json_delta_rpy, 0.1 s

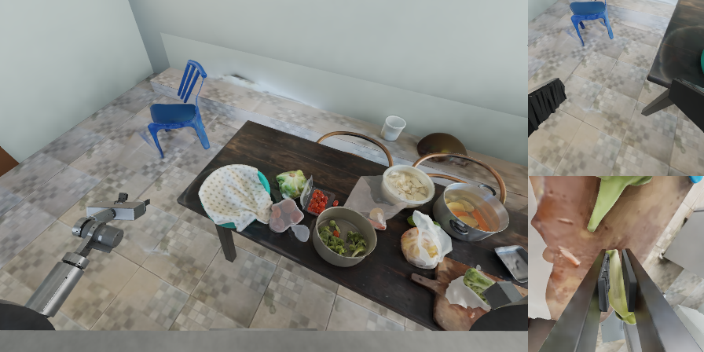R 202 -747 68, -14 -1 -99, -99 -2 14, 11. L 636 527 164, 74 -1 -67, -3 -100 -2, 96. Base. Camera 65 -1 1028, 63 0 -77, 0 -100 0

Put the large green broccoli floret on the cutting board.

{"right": {"position": {"x": -0.7, "y": -1.1, "z": -6.0}, "grip": 0.09}}
